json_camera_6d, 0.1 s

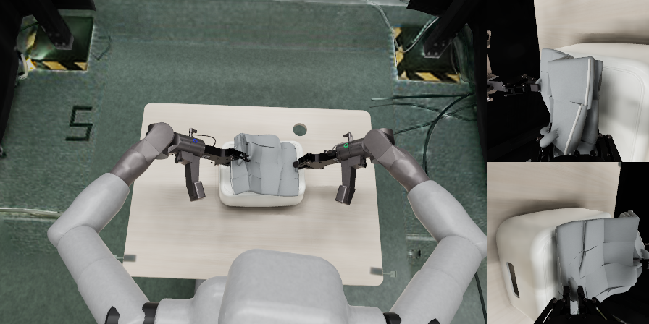R 166 10 1224, -77 20 60, -63 -28 -72, 9. L -8 -3 1205, 81 21 55, -59 26 77, 47. Camera 1286, 0 -35 -94
{"right": {"position": [0.166, 0.010, 1.224], "rotation": [-0.022, 0.939, -0.344, -0.635, -0.279, -0.721], "gripper": 0.009}, "left": {"position": [-0.008, -0.003, 1.205], "rotation": [-0.017, 0.941, -0.338, -0.586, 0.264, 0.766], "gripper": 0.047}}

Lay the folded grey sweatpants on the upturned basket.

{"right": {"position": [0.165, 0.013, 1.230], "rotation": [-0.022, 0.938, -0.346, -0.637, -0.279, -0.719], "gripper": 0.000}, "left": {"position": [-0.010, 0.000, 1.211], "rotation": [-0.019, 0.941, -0.338, -0.595, 0.261, 0.760], "gripper": 0.007}}
